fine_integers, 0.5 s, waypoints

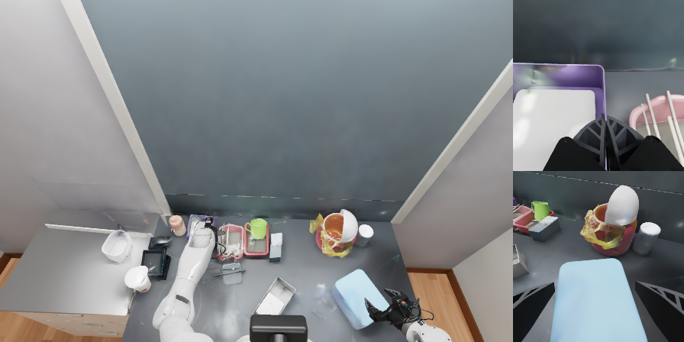R 265 -411 229, 76 31 -57, 39 -92 1, 89. L 624 290 61, 64 0 -77, 0 -100 0, 2. Camera -61 47 1329, 65 2 -76, 3 -100 1
26462,-41123,22876,-25885,-5300,-13476,8906,62445,29009,6052,-29500,-18,-10684,240

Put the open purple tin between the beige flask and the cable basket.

26462,-41122,22876,-25884,-5301,-13476,8906,64334,29048,6092,-29512,-132,-10718,0
